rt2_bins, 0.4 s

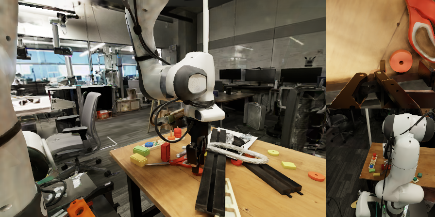R 451 0 27, -1 0 -100, 93 36 0, 50. Camera 76 -304 319, 60 77 -21, 78 -62 -3

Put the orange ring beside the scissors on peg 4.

0 128 127 127 129 128 128 102
